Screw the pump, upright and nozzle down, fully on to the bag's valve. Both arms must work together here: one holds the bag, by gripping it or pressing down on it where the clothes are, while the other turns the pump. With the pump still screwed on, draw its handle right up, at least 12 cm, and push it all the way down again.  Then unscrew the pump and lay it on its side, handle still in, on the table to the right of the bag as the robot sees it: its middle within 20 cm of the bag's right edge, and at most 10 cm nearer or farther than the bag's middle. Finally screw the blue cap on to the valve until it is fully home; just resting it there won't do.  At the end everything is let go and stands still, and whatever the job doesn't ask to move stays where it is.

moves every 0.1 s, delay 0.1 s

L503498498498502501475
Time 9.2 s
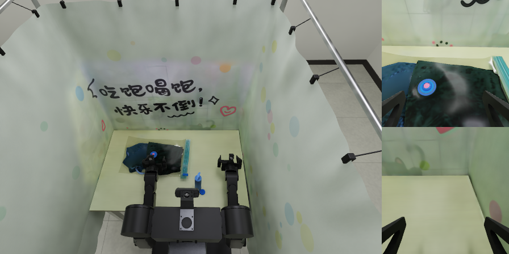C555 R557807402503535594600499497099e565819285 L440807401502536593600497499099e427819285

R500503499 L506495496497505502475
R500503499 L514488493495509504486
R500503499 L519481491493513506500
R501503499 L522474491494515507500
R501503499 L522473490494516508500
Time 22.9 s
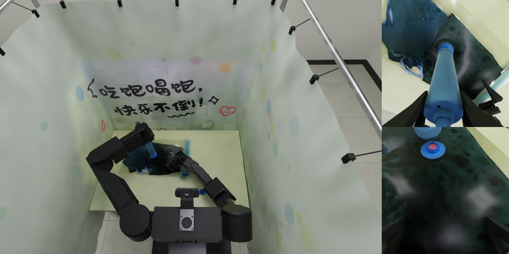C555 R462832406439568540554498584099e552807337 L427790416499600507584497555040e387725358

R520544486493501491500 L500513501
R520545487492501491500 L502512500
R520544486492501491500 L504511499
R520545487492501491500 L504512499
R520544487493501491500 L503512499
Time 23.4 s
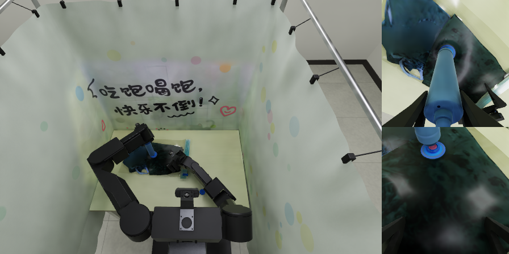C555 R462831406439568540554498584099e552807337 L426794416499600506583497555040e387727359

R520544487493501491500 L503511499
R520545486492501491500 L502511498
R520545486492501491500 L500509498
R520545487492501491500 L500507498
R520545487492501491500 L500506498
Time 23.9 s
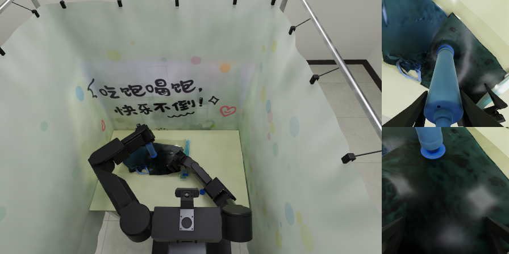C555 R462832406439568540554498584099e552807337 L427795417500600506584496554040e388729359

R520544487492501491500 L500506499
R521544487492501491500 L500506499
R520544487492501491500 L500505498
R521545487492501491500 L500504498
R520544487492501491500 L500503498
R520544487492501491500 L500503498
R520545487492501491500 L501502499
R520544487492501491500 L501502499
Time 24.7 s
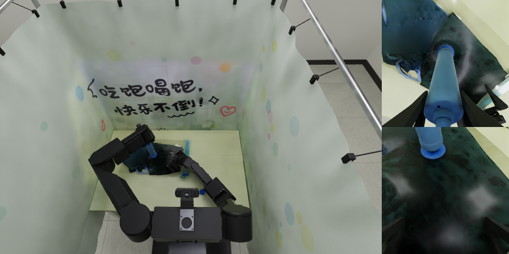C555 R462832406439568540554498584099e552807337 L427796417500600506584497555040e388728359

R520544487493501491500
R520544487493501491500
R520544487492501491500 L500502500499504500490
R521544487492501491500 L500502501498508500490
R520544487493501491500 L498502502497512501490
R520544487493501491500 L498503503497515501490
R520544487492501491500 L497503504497517502490
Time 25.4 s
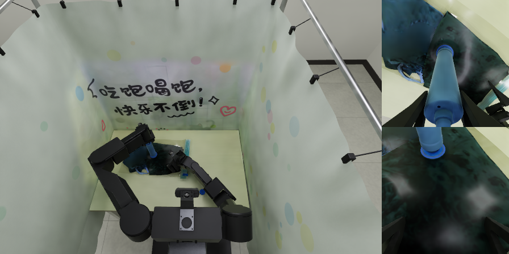C555 R462832406439568540554498584099e552807337 L428796418501600503591497541040e388726359

R520544487492501491500 L497504505497518502490
R520544487493501491500 L497503504497519502490
R520544487493501491500 L497503502498519501490
R520544487492501491500 L497502500499519501490
R520544487492501491500 L496502499500519501490
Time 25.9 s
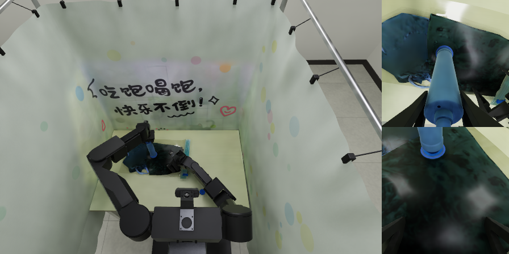C555 R462832406439568540554498584099e552807337 L428797420501600500600499505040e389722359

R520544487493501491500 L495502499500518501490
R520544487493501491500 L495502499500518501490
R520544487492501491500 L495502499499518501490
R520544487492501491500 L495502499499518501490
R520544487493501491500 L495502499500518501490e501491500
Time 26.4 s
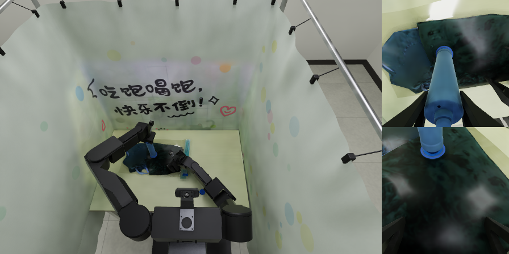C555 R462832406439568540554498584099e552807337 L428797420501600500595499468040e388721358

R520544487493501491500 L493502500500518501490e502490500
R520544487492501491500 L492502501500518502490
R521544487492501491500 L494502500500518502490
R520544487492501491500 L493502500500517502490
R520544487493501491500 L494502500499517501490
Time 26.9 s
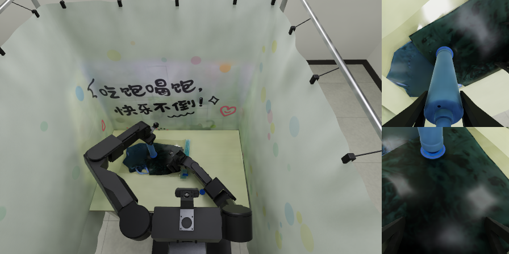C555 R462832406439568540554498584099e552807337 L428797420501600500577499436040e388718359

R520544487492501491500 L494502501499518501490
R520544487492501491500 L495502502500518502490
R520544487492501491500 L495502502500518502490
R520544487492501491500 L494502502500518502490
R520544487493501491500 L494502502500512502490
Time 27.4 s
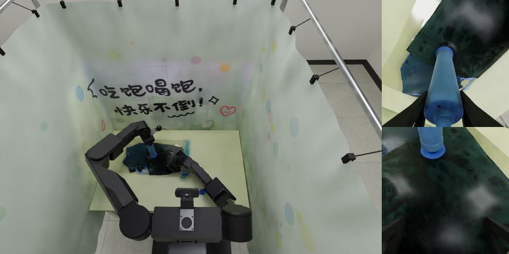C555 R462832406439568540554498584099e552807337 L428797420502600500548499412040e390718360

R520544487493501491500 L494502503500507502490
R520544487492501491500 L494502502500507502490
R520544487492501491500 L494502502500506502490
R520544487493501491500 L494502502500506502490
R520544487492501491500 L500500500500500500490
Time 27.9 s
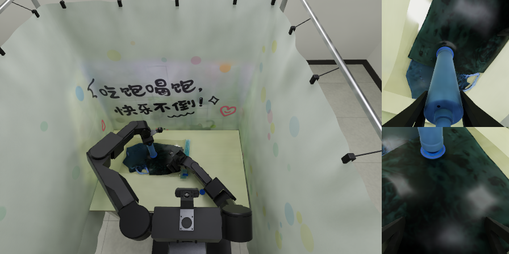C555 R462832406439568540554498584099e552807337 L428797420502600500535499406040e391718361

R520544487492501491500 L500500500500500500490
R520544487493501491500 L499499499
R520544487493501491500
R520544487492501491500
R520544487492501491500
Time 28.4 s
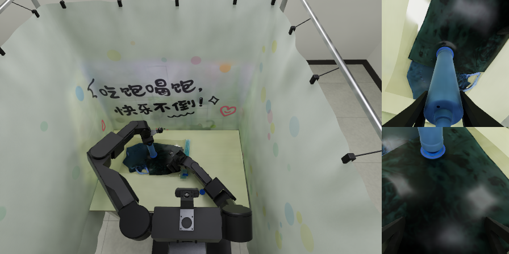C555 R462832406439568540554498584099e552807337 L428797420502600500535499406040e391718361

R520544487493501491500 L499499499500501501490
R520544487492501491500 L498499499500502502490
R520544487492501491500 L497499499500504502490
R520544487493501491500 L496499500501506502490
R520544487492501491500 L500500500500500500490
R520544487492501491500 L500500500500500500490
R520544487493501491500
R520544487493501491500
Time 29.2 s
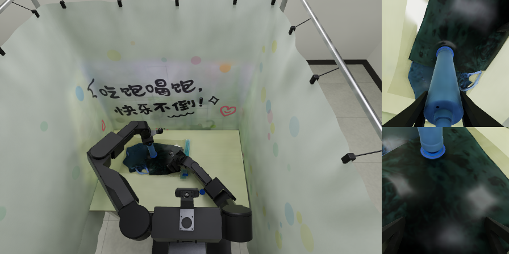C555 R462832406439568540554498584099e552807337 L428797420501600500531500405040e391718361

R520544487492501491500
R520544487492501491500
R520544487492501491500 L500500500500500500514
R520544487492501491500 L500500500500501500513
R520544487493501491500 L499500500500500500512
R520544487493501491500 L499498501
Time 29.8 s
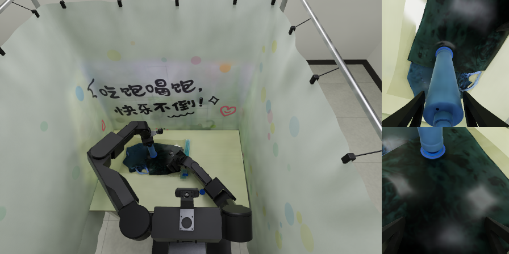C555 R462832406439568541554498584099e552807337 L428797419502600499531499405051e391718361

R520544487492501491500 L500497501
R520545487492501491500 L500497501
R520544487492501491500 L500498501
R520544487492501491500 L500496501500496500500
R520544487492501491500 L500493500500492501500
R520544487493501491500 L501488499500488500500
R520544487492501491500 L503485498500487499500
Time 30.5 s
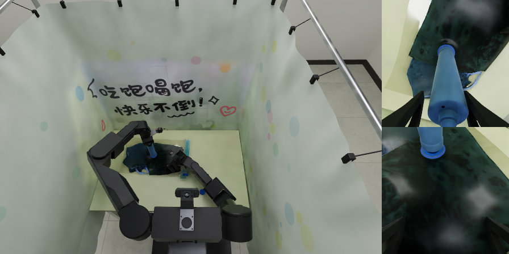C555 R462832406439568541554498584099e552807337 L428796420500600500542500409051e391717361

R520545487492501491500 L501485498500486499500
R520544487492501491500 L498486498500485499500
R520545487492501491500 L499485498501485499500
R520544487492501491500 L501484497501485499500e498485494
R520544487492501491500 L502486497500489499500e500484496
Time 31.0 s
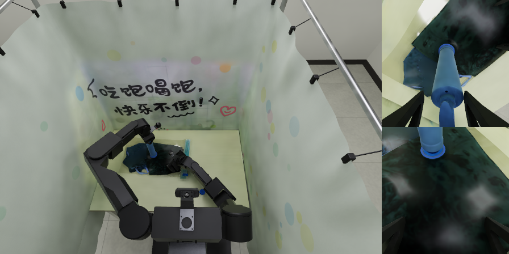C555 R462832406439568541554498584099e552807337 L428790420500600500567500425051e390714359

R520544487493501491500 L500488498500492501500
R520545487492501491500 L502494498499495500500
R520544487492501491500 L502498497
R520544487492501491500 L501497498
R520544487492501491500 L501497499
